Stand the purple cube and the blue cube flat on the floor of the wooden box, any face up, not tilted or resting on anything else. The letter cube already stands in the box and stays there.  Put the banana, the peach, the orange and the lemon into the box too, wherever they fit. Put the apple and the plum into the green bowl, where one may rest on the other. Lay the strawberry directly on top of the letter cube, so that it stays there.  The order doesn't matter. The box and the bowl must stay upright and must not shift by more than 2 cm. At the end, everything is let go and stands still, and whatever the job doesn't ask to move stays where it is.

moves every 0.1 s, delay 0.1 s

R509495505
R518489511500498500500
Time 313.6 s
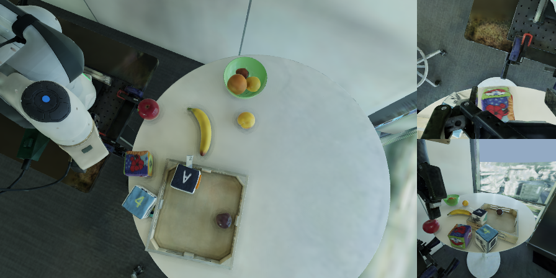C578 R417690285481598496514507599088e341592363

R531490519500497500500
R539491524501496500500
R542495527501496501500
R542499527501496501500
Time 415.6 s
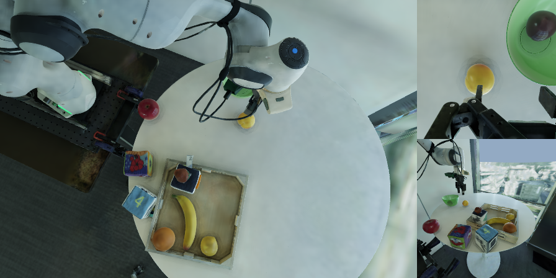C578 R536717328493600506552498585077e430606337

R487505479495502496500
R488505485495501497500
R490505489495501497500
R491506490496501497500
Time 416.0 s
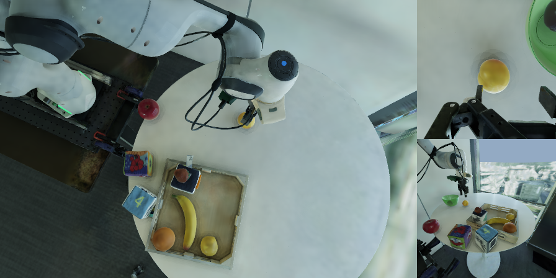C578 R535721322496600504554498584077e429606336

R491506490496501497500
R491506490496501498500
R492506490496501498500
R492506490496501498500
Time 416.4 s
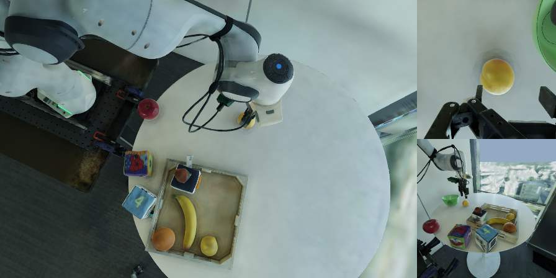C578 R534724321498600503555498584077e429606336

R493505491496501498500
R494505492497501498500
R494503493497501499500
R495502494497500499500
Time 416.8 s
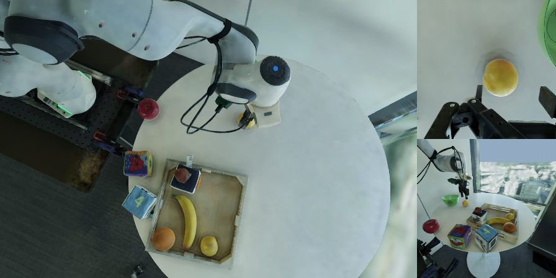C578 R534725320499600503555498584077e429606336

R495501494497500499500
R495501494497500499500
R495501494497500499500
R495501494497500499500
R495500495
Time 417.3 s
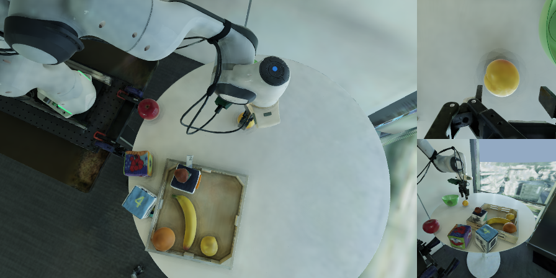C578 R533726319499600502554499584077e429606336

R496499497
R497497499
R498495500
R498495501
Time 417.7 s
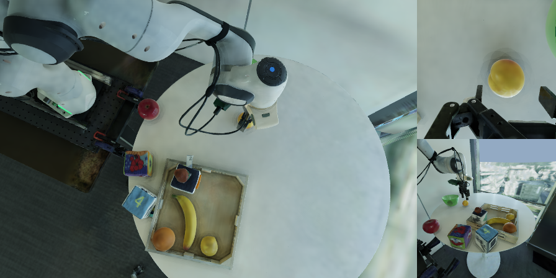C578 R533726318499600500554500584077e429605336

R499497501
hold
hold
hold
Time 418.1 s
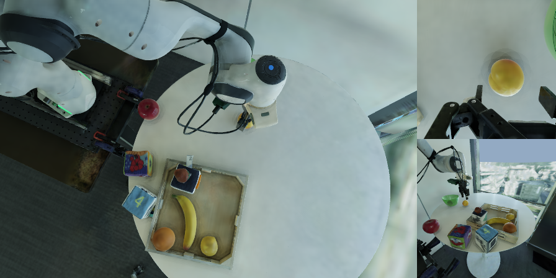C578 R532725318500600500555500584077e428604336

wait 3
R501505501
R502509500
R502518500
R503525499
R504529499
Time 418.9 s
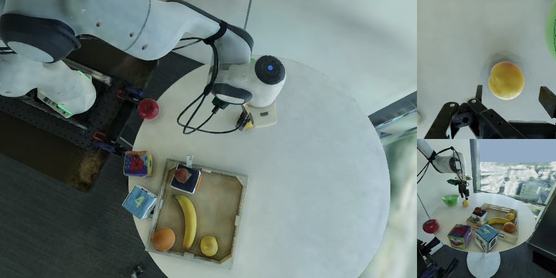C578 R532727319499600500555500584077e428605336

R504528498
R504520498
R505516498
R505513499
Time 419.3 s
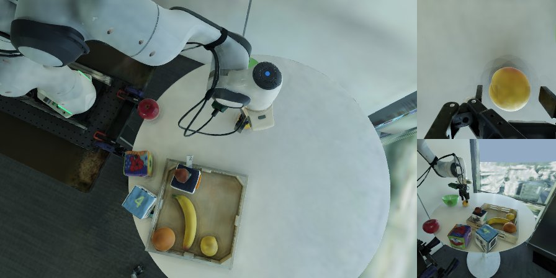C578 R531734319499600500555500584077e431607335

R505513499
R505513499
R504513498
R504512498
